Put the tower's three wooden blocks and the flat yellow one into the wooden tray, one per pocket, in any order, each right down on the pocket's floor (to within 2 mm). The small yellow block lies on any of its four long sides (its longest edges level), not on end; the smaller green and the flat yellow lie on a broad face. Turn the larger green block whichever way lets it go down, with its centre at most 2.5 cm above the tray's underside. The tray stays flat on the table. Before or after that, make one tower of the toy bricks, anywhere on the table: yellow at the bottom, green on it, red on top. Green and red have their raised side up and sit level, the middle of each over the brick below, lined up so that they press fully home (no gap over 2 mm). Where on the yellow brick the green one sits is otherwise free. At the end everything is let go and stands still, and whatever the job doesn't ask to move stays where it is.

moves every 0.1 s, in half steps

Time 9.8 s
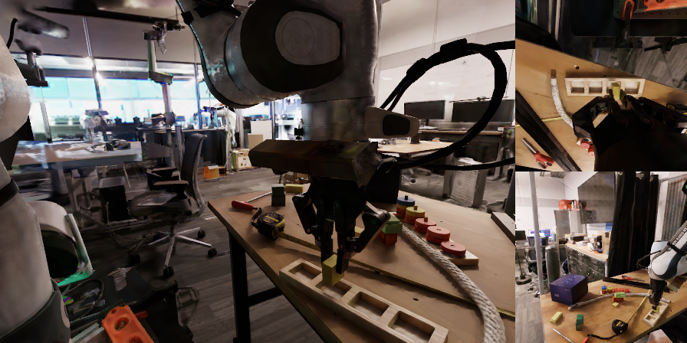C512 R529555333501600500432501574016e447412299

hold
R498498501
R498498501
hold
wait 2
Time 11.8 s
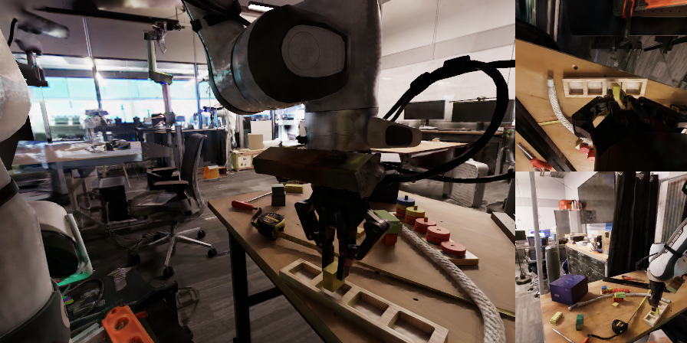C512 R529558333499600500433500574016e451413301

R499504504
hold
hold
hold
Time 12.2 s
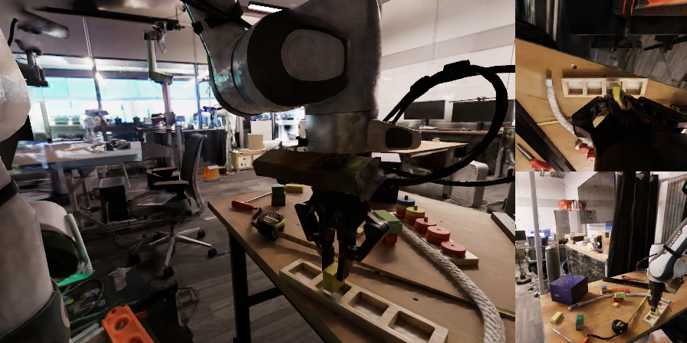C512 R529558334499600501433499574016e451413301

R498502499
R498504499
R499508498
R499512498
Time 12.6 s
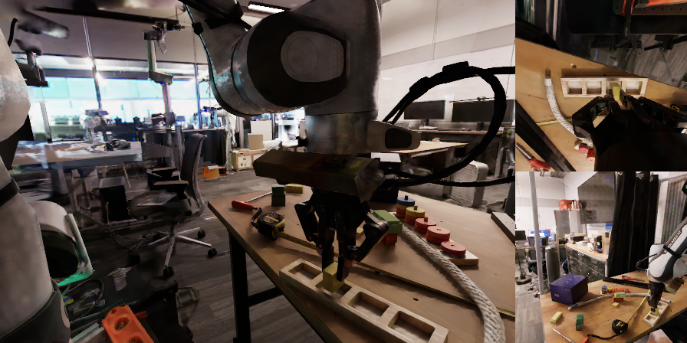C512 R529559334500600501433499574016e452413302

R499516498
R499516498
R497514497
R497510497
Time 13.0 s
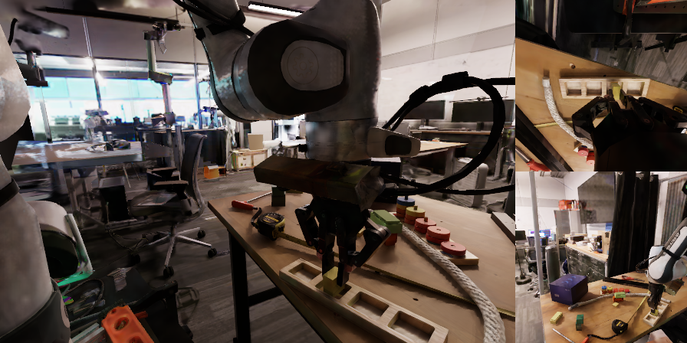C512 R530561334500600501433499574016e453413303

R497506497
R499504498
R499502498
hold
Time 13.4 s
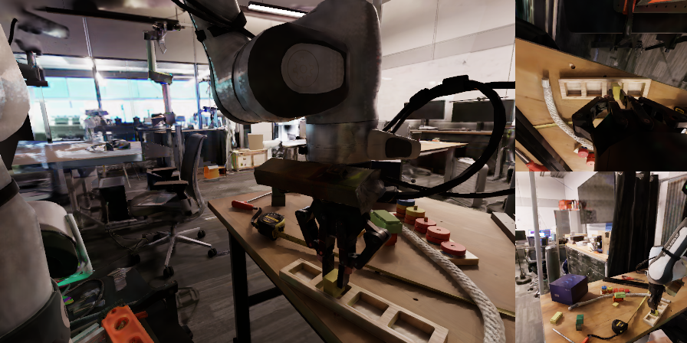C512 R530561334499600501433499574016e454413303

hold
hold
hold
R498500501500500500514
R498500501500500500513
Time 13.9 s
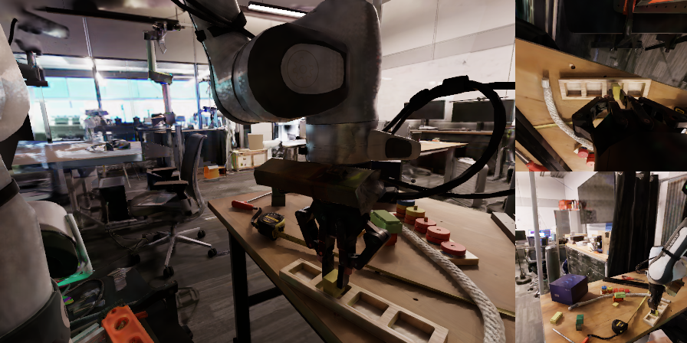C512 R529561334499600501433499574019e454413303

R499500502500500500513
R500498500500500500505
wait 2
R500490500
R500482500
R503454503
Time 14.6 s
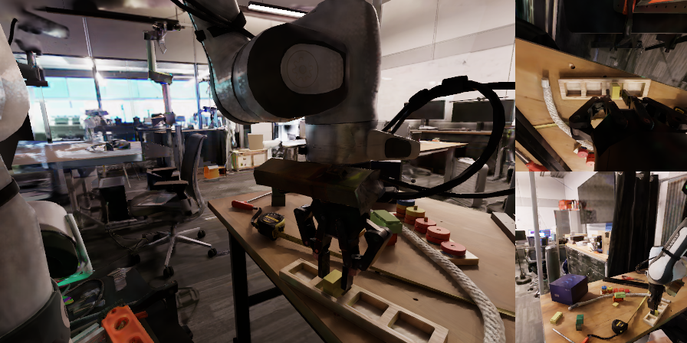C512 R530561334500600501433499574029e453413302

R507426506500504500500
R521418523500514500540
R536422540499524502540
R563444570498538501540
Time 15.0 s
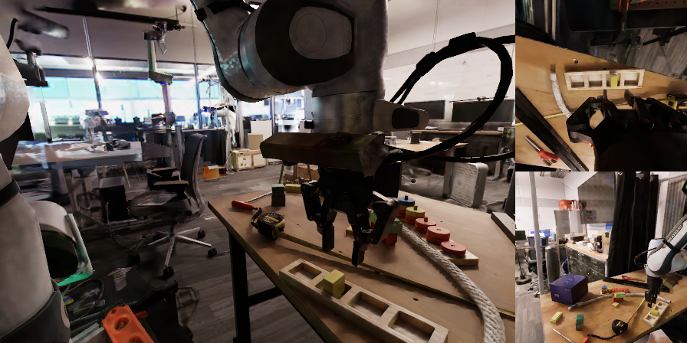C512 R534552337501600502438499578044e450413301

R583468595497550503540
R606488618496562505535
R621506630496568507527
R626514632495570509518
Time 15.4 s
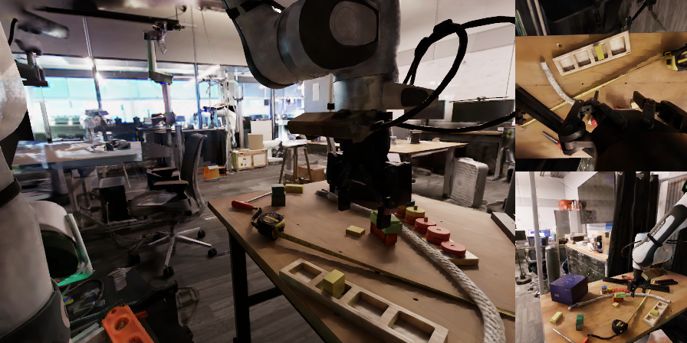C512 R547547353504600503463498593079e458415307

R627520630495568509510
R610522611493558509500
R592522591493550509500
R564524560495534509500
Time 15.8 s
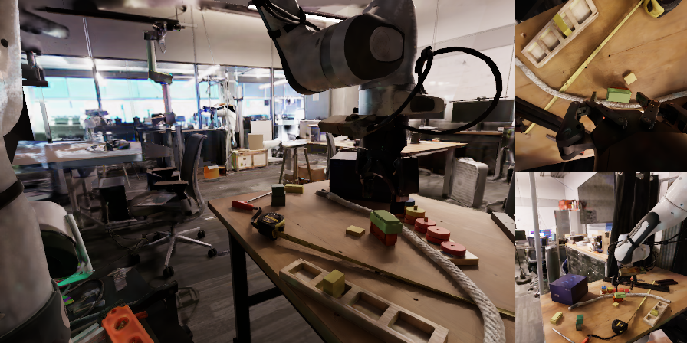C512 R562549368503600502489498599084e471421318

R541526537496524507500
R522520519496514507500
R510510509496510507500
R505502506496506505500
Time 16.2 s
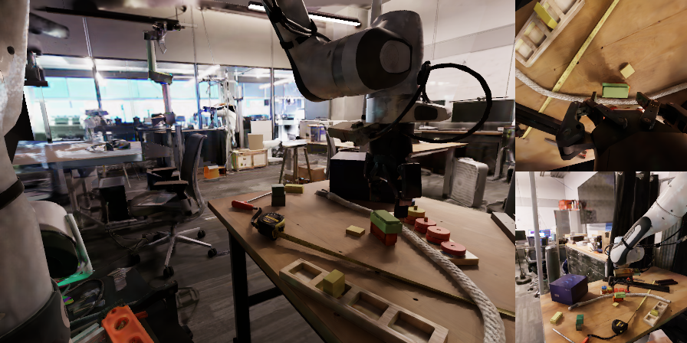C512 R566552371502600502495498600084e476424321

R501498504496506505500
R499498502496506505500
R499500502496506505500
R501500502497504503500
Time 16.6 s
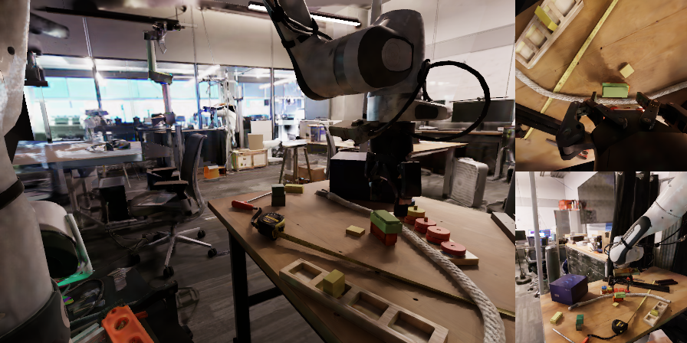C512 R566551371501600501497499600084e477424321

hold
hold
hold
hold
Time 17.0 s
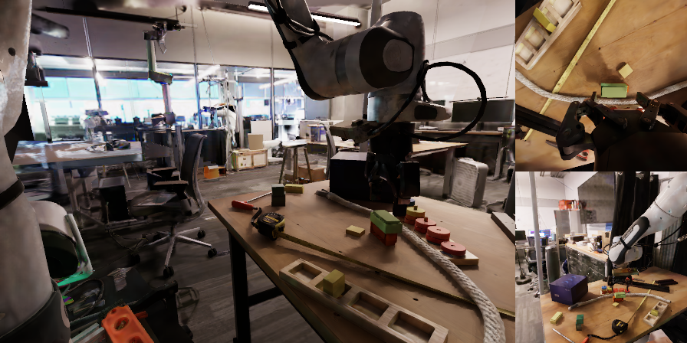C512 R566552372500600500498500600084e477425322

hold
R501498496
R501498496
R501502496
R501504496
R499514498
R499524498
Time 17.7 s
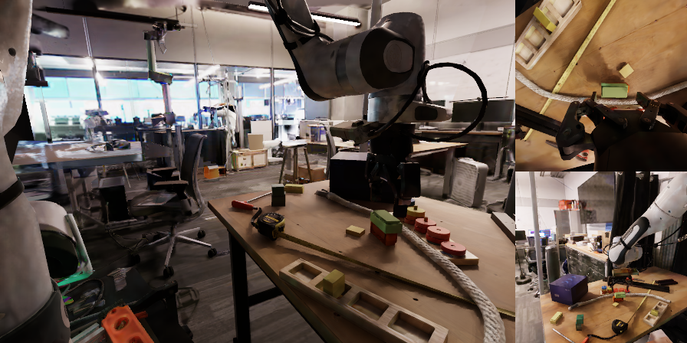C512 R566552372500600500498500600084e478425322

R499532498
R501536498
R502532501
R504524501
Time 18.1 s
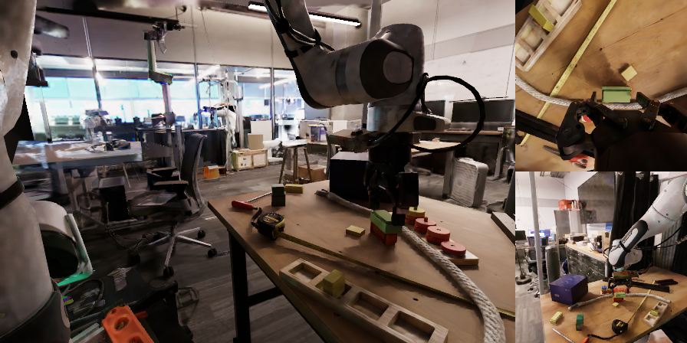C512 R565557372498600499498501600084e479426323

R504516501
R506508502
R506504502
R506502502
